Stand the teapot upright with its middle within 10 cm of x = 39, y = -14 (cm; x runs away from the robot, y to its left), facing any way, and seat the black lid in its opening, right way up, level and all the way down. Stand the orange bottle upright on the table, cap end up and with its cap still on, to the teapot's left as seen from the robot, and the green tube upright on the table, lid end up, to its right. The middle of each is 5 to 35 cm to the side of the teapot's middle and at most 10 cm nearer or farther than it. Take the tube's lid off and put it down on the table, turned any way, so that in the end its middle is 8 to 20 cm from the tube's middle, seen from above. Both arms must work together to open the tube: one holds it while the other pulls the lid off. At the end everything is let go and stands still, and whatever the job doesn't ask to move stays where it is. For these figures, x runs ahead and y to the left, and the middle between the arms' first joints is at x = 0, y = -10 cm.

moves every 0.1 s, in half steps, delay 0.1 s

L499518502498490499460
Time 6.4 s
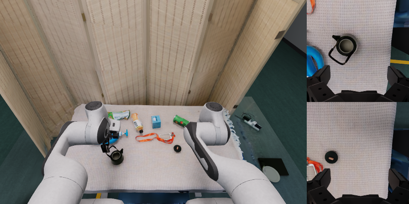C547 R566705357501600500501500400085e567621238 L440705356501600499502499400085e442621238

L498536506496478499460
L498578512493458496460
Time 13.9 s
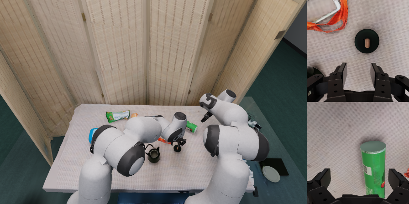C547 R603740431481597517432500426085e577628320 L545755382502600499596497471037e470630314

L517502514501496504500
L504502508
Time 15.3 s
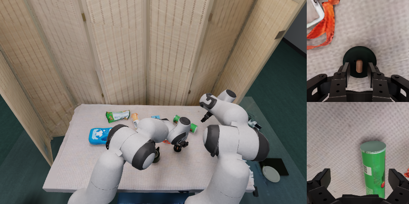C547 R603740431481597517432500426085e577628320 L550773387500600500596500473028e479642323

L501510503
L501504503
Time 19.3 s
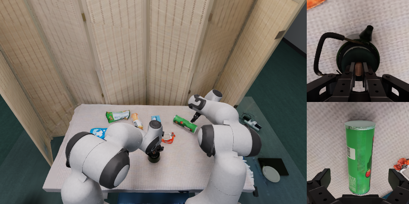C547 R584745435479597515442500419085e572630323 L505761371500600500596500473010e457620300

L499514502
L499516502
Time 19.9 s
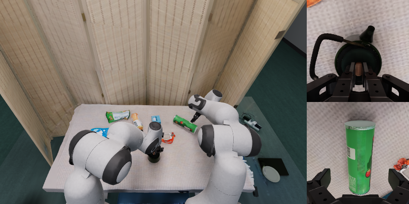C547 R584745435479597515442500419085e572630323 L505764371500600500596500473010e458621303

hold
hold
hold
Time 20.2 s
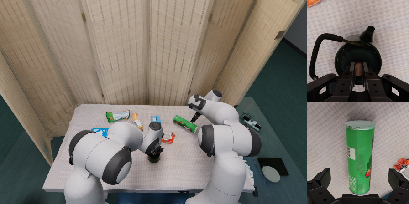C547 R584745435479597515442500419085e572630323 L505764371500600500596500473010e458621303

hold
R492518506 L499502502500500500540
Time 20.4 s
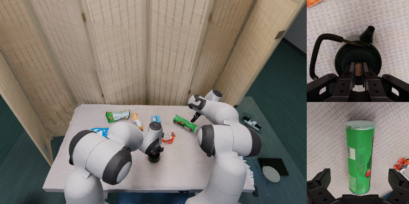C547 R584745435479597515442500419085e572630323 L505764371500600500596500473010e458621303

R482534511 L499502502500500500540
R467574523 L499502502500500500538
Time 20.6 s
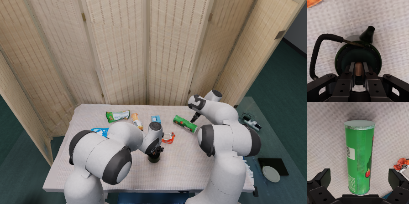C547 R583747435479597514442499419085e572631324 L505764372500600500596500473016e458621303

R459598531 L500498500500500500530
R461612531 L501484498500500500522
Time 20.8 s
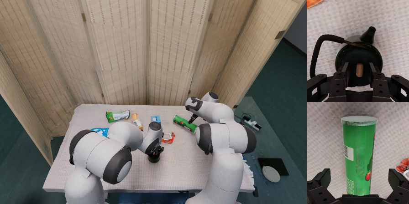C547 R579755437479597514442499419085e571635329 L505764372500600500596500473033e458621303

R468608528 L501470498500500500513
R481574519 L499438496
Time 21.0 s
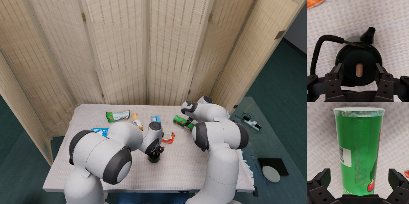C547 R575767440479597514442499419085e571641335 L505763372500600501596500473048e458620302

R490550511 L499416491
R496516507 L496408486
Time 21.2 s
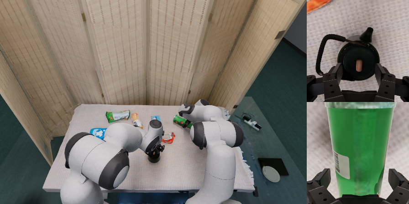C547 R573775441479597514442499419085e570646339 L505756372500600501596500473050e456618297

R497502503 L493412481
R499496502 L495440484
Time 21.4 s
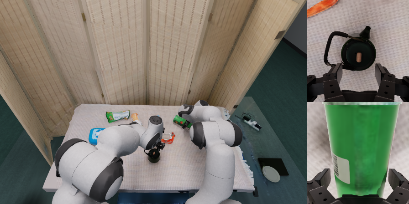C547 R573777442479597514442499419085e570647340 L505746371500600501596500473050e453616290

L495458488
L498484493
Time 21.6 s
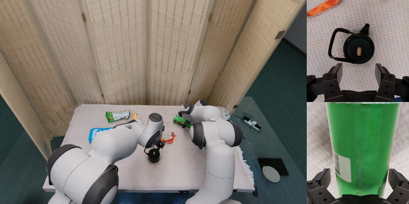C547 R573776442479597515442499419085e570647340 L505740369500600501596500473050e451615285

L499496496
hold
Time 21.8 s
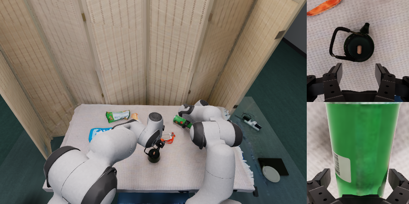C547 R573776442479597515442499419085e571647340 L504739369500600501596500473050e451614284

hold
hold
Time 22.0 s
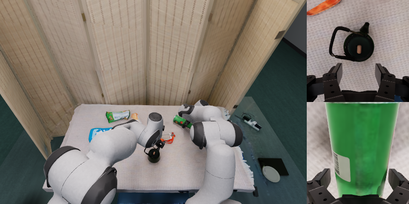C547 R573776442479597515442499419085e571647340 L505739369500600500596500473050e451614284

hold
R500500500501502498460 L500498500500500500535
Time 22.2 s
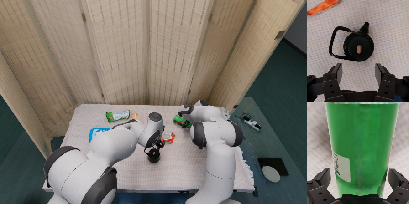C547 R573776442479597515442499419085e571647340 L505739369500600500596500473050e451614284

R500500500501502498460 L500498500500500500535
R500500500500500500460 L500498500500500500532
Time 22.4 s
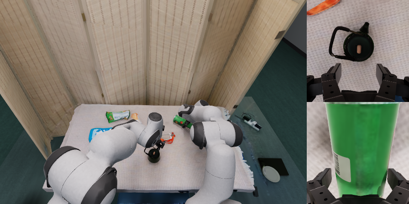C547 R573776442479597515441500419078e571647340 L505739369500600500596500473057e451614284

R500500500500500500460 L500498500498500499523
R503482499500502500460 L500500500500500500515
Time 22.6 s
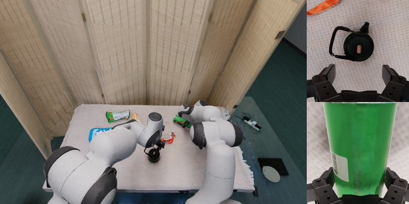C547 R573776442479597515441500419069e570647340 L504739369500600500596500473074e451614284

R500464500497502501460 L500500500500500500506
R497430484482518505460
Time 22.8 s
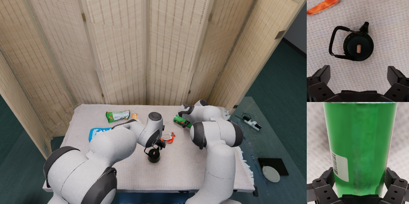C547 R573775442479597515441500419069e570646339 L505739369500600500596500473085e451614284

R495410469465532510490
R495404456451544514490
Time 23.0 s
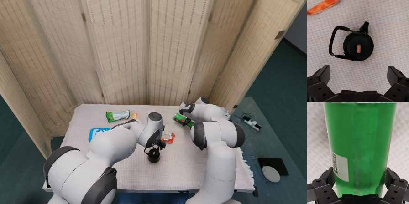C547 R572767439477597509434492425069e570642336 L505739369500600500596500473085e451614284

R496414455446552516490
R498438449442554517490
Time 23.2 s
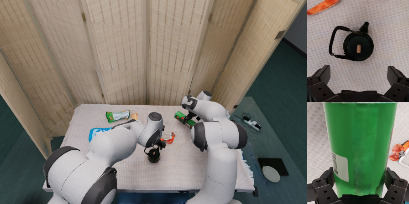C547 R571757435472596496423475441069e570640334 L505739369500600500596500473085e451614284

R493450449444554518490
R489466444444554518490
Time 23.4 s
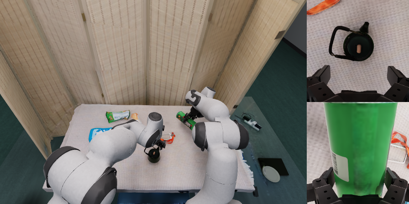C547 R571751429464592483415460465069e571640334 L505739369500600500596500473085e451614284

R490476440446554518490
R489484438446556518490 L513490504500504500500
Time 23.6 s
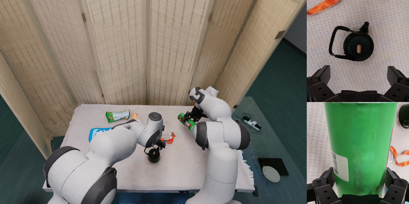C547 R570748422454585473413451492069e573641335 L505739369500600500596500473085e451614284

R488488439445556520490 L527482509500508500500
R488492439445556520490 L556462516500516500500
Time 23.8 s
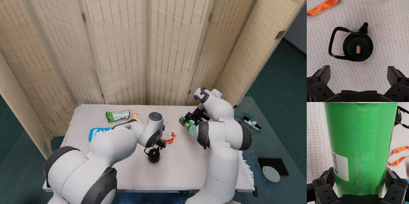C547 R569746415443575467418446521069e576642335 L506738369500600501596500471085e451614284

R487496441445556520490 L575452522497520501500
R489502442446554518490 L594438528497524501500
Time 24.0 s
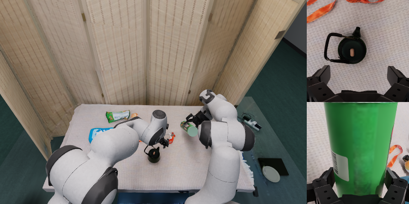C547 R568746409431563466429448548069e579642335 L512734371500600501594500465085e452615285

R487500441446554518490 L602434530497528501500
R489504444446556518490 L609440533498530499500
